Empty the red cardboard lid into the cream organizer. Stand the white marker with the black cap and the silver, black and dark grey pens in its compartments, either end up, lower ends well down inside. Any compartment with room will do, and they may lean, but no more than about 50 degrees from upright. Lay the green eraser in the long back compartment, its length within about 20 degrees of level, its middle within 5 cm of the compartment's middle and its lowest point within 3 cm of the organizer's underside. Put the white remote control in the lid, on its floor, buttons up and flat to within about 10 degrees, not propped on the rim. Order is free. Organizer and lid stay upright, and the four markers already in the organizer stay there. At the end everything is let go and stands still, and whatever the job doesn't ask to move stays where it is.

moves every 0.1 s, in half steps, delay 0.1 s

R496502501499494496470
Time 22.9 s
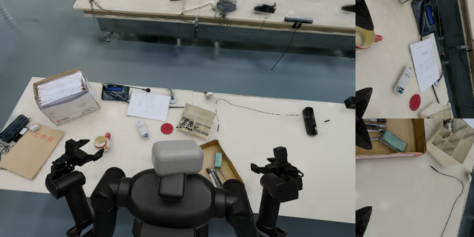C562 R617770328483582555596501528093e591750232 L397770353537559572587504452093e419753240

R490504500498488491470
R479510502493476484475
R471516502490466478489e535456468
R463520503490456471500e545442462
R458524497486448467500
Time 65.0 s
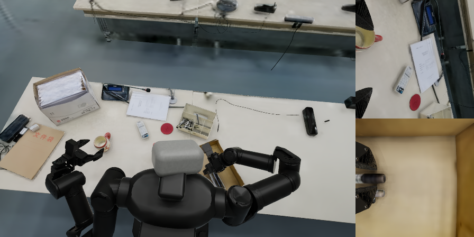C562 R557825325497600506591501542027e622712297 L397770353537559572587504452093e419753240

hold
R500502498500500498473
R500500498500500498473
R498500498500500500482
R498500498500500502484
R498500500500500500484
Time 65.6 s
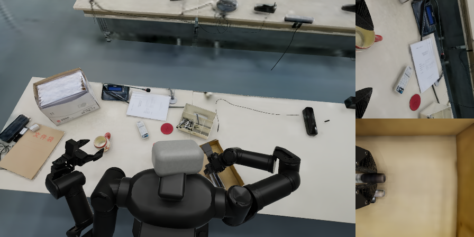C562 R557826325497600506591500542017e621712297 L397770353537559572587504452093e419753240

R502500500500502498484
hold
hold
R500484498
R500470498
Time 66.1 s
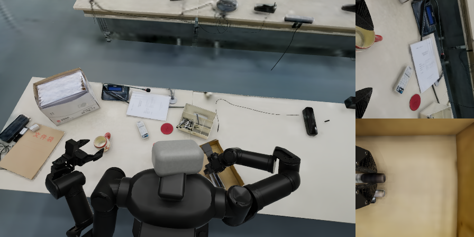C562 R557825325497600506591500541017e622712297 L397770353537559572587504452093e419753240

R501454515504500501490
R501444527509500504490
R498438567523502509490
R496436597532504515490
R497430622541504517490
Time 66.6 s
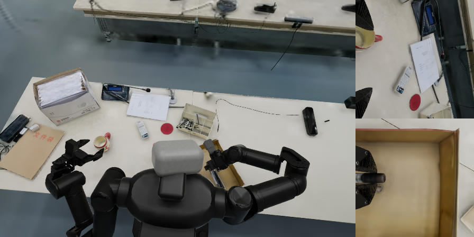C562 R556811336491598519591501541017e625706292 L397770353537559572587504452093e419753240

R498430628545504517490
R499428626543504519490
R501426625543504519490
R503422625543504517490
R504424619541502517490
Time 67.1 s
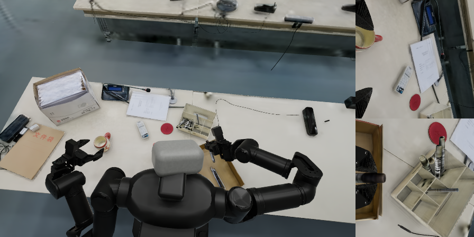C562 R555794365476582552592502539017e629701285 L397770353537559572587504452093e419753240

R506422622543500517490
R508424622543500517490
R509438616541500517490
R504446611541500517490
R506464589534500513490
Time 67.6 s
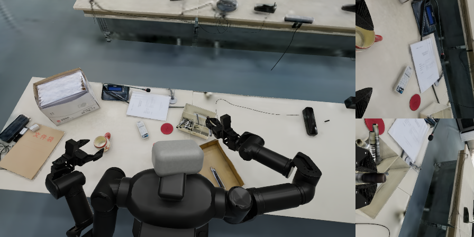C562 R555772399463546581591501541017e628703287 L397770353537559572587504452093e419753240

R506478573527500510490
R506488550519500506490
R501492533511500504490
R503496517
R502496509
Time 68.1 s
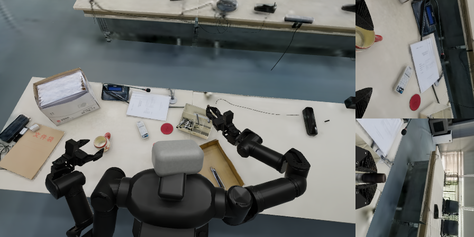C562 R555768411460531587591500541017e625708293 L397770353537559572587504452093e419753240

R501498504
R502498502
hold
R502498502
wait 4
R502516498
R503532496
R504566491
R505586487
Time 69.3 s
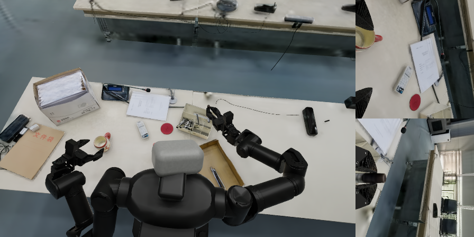C562 R556773411461529587591500541017e623711294 L397770353537559572587504452093e419753240

R506594483
R506588483
R504568489
R504554491
R501536494
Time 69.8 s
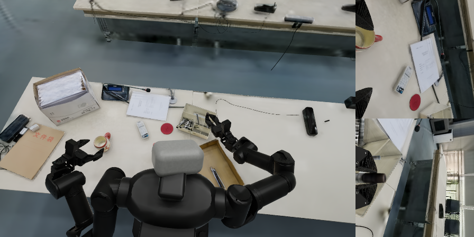C562 R557791409461530587591501541017e619719297 L397770353537559572587504452093e419753240

R500530492
R499516494
R499508496
hold
hold
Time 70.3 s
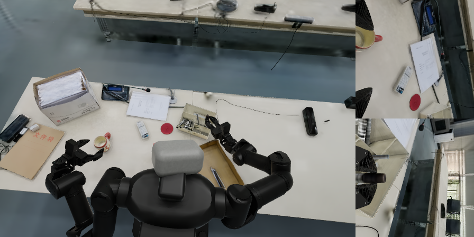C562 R557795408461530587591500541017e618722297 L397770353537559572587504452093e419753240

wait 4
R500500500502500500514
R500500500502500500511
R500502500500500500508
hold
hold
hold
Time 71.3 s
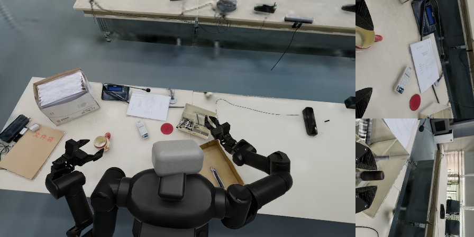C562 R557796408461530587591500541026e618722297 L397770353537559572587504452093e419753240

hold
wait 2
R506492489
R511486476
R523476458
R526468444
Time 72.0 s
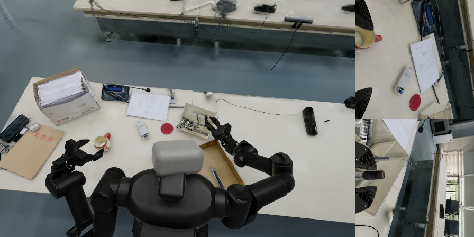C562 R558793404460529587591500541026e620720294 L397770353537559572587504452093e419753240

R519488428485500493500
R509512416472500488500
R496524401460502486500
R493542386449504479500
R488540379445500479500
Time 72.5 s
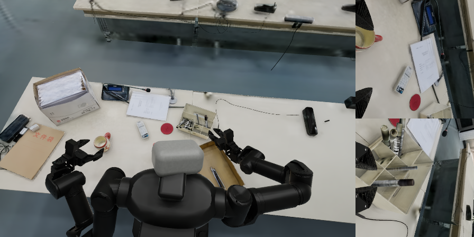C562 R562800379468560574592500539026e628708282 L397770353537559572587504452093e419753240

R488536377447498479500
R494530378453498478500
R497532375453496478500
R500530382457496481500
R500528390461494482500
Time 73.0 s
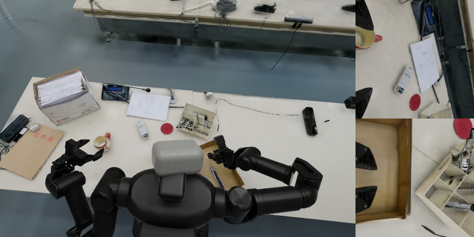C562 R562810348482590540592500540026e629702282 L397770353537559572587504452093e419753240

R500526410464494485500
R500524431468496485500
R503518464480498490500
R501514484487498493500
R503508496493500496500
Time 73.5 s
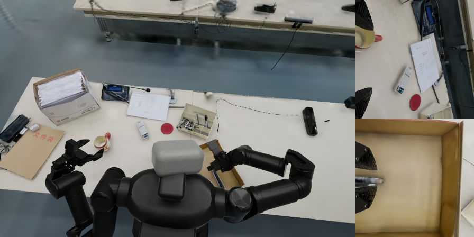C562 R562816330493599513590501543026e627704290 L397770353537559572587504452093e419753240

hold
hold
hold
hold
R502514500495502497500
R504526501489504494500
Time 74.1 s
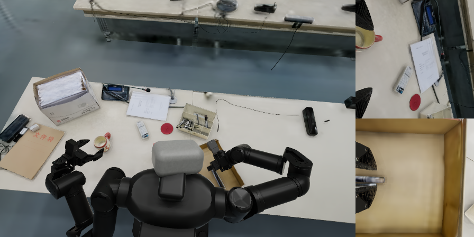C562 R562817330494599511590501543026e625704293 L397770353537559572587504452093e419753240

R504538503491504494500
R504544501493504494500
R503536496
R500522498
R500510500
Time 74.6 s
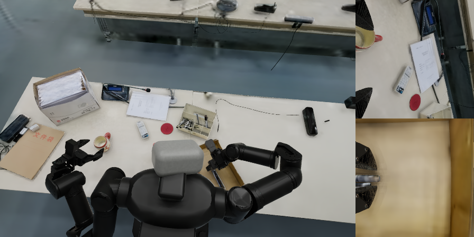C562 R562825330498600505592500540026e622708300 L397770353537559572587504452093e419753240

R500504500
hold
hold
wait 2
R500500500500500500473
R500500500500500500473
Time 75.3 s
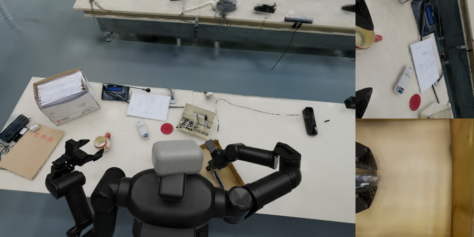C562 R562826330498600505592500540022e621708300 L397770353537559572587504452093e419753240

R500500500500500500483
R500500500500500500489
R500500500500500500488
R500500500500500500488
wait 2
R502486500
R502474498
R498454508504500503490
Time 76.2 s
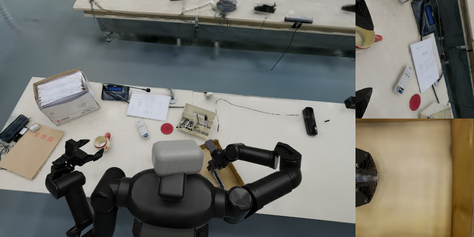C562 R562824330498600505591500540012e622707300 L397770353537559572587504452093e419753240

R494440519507500504490
R483432554521500508490
R471430582532500515490
R467426601539502518490
R464424607543502519490
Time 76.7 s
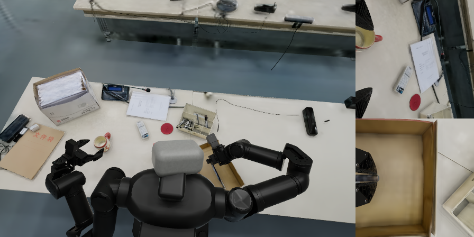C562 R557808345488596525592501540012e626701294 L397770353537559572587504452093e419753240

R464420607543500519490
R465420603541500519490
R466418605541502519490
R467418601541500519490
R467422601543498517490
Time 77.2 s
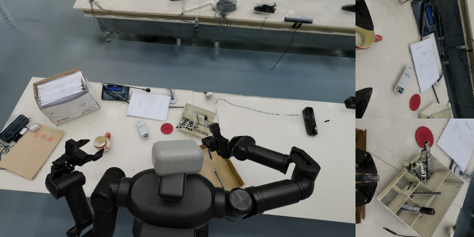C562 R547786373473575560591501540012e627700291 L397770353537559572587504452093e419753240

R468428604543500519490
R467444599543498519490
R468458596543498517490
R475480574532498515490
R479490561526498512490
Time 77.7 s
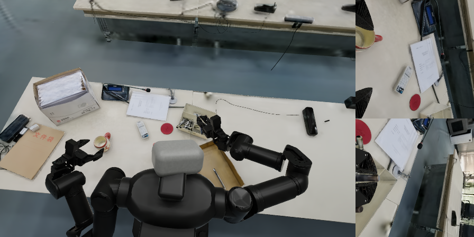C562 R539771399461541583591500542012e624705295 L397770353537559572587504452093e419753240

R489494545519500508490
R492500529511500504490
R497498516506500501490
R499498504
hold
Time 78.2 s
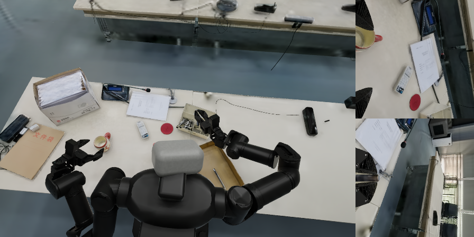C562 R537770406460530586591500542012e621711300 L397770353537559572587504452093e419753240

hold
R502510498
R503522496
R506550491
R505568487
R508578483
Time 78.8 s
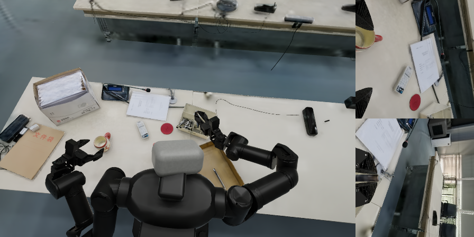C562 R537775405460529587591499543013e620713301 L397770353537559572587504452093e419753240

R507574485
R506558489
R504546491
R503530495
R503524495
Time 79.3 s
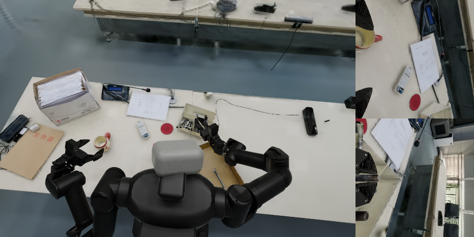C562 R539790402460530586591499542013e616720301 L397770353537559572587504452093e419753240

R501512496
R500506498
hold
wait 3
R500500500500502502514
R500500500500502502513
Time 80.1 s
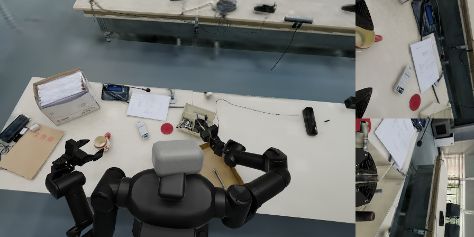C562 R539792402460530586591500542013e616721301 L397770353537559572587504452093e419753240

R500500500500500500511
hold
hold
hold
hold
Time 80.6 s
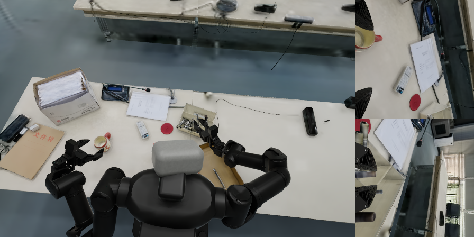C562 R539792402460530586591500542024e617721300 L397770353537559572587504452093e419753240

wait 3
R506494489
R511486476
R522476453
R527470438
R532496423483502492500
R532524413470502488500
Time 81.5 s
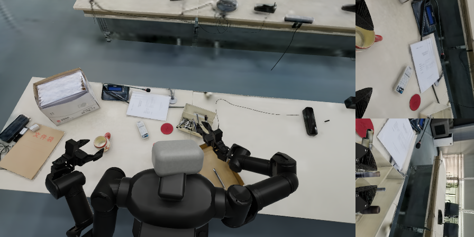C562 R545789389461536585591499542025e623715292 L397770353537559572587504452093e419753240

R533540399457500481500
R538558385448500477500
R536548385450500477500
R538548383450500475500
R541540382452498476500
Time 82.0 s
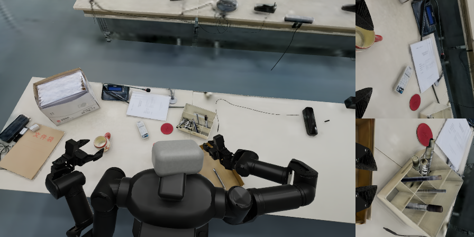C562 R554803362473573562591499542025e629704281 L397770353537559572587504452093e419753240

R541534380453496478500
R541530388457496481500
R543528392461496482500
R536526415466498485500
R526526432468498485500
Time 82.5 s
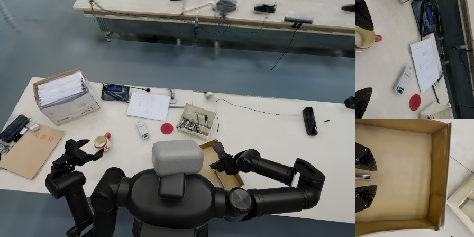C562 R566813329489597523589500545025e630700281 L397770353537559572587504452093e419753240

R516522462478496489500
R505516485487498495500
R501508494495500497500
R500504498
R499502496
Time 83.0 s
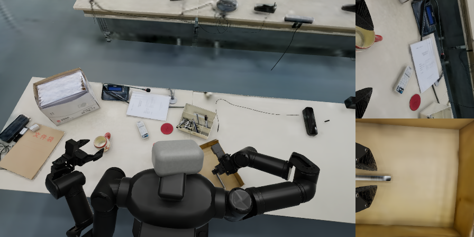C562 R569816325495599512589499546025e628701287 L397770353537559572587504452093e419753240

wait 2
R500514498492502498500
R500528500487506495500
R503540505491504494500
R502544502495502497500
R501534496
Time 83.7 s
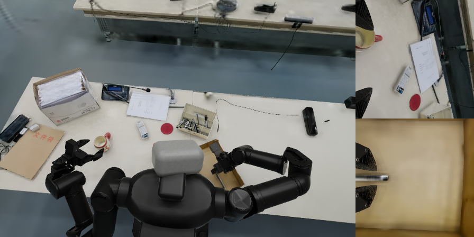C562 R569823325497600505590500544025e626703293 L397770353537559572587504452093e419753240

R500522498
R500510498
R500504498
hold
hold
